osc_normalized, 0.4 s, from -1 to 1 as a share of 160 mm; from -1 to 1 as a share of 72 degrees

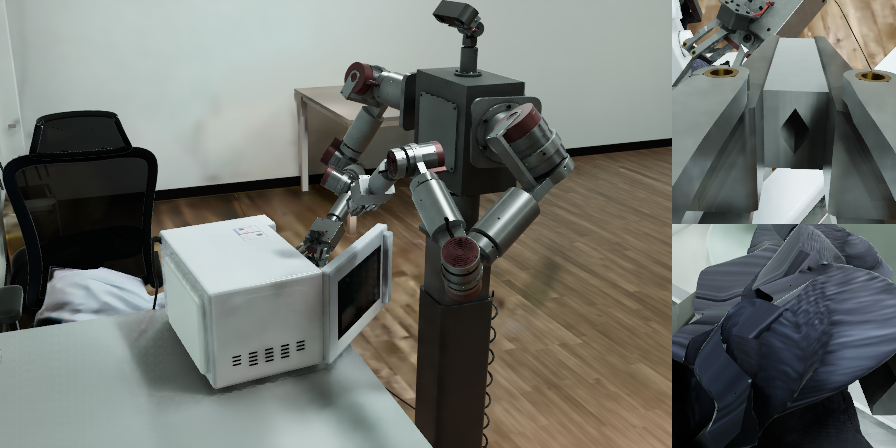R 386 -72 142, 68 59 -43, 66 -75 1, 35. L 268 43 347, -7 -82 -57, -100 9 -1, 0. Camera 941 1739 977, -32 -88 -34, -94 34 0

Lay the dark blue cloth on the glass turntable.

[0.131, 0.072, -0.028, 0.014, -0.020, -0.037, 1.00, 0.000, 0.000, 0.000, 0.000, 0.000, 0.000, 1.00]
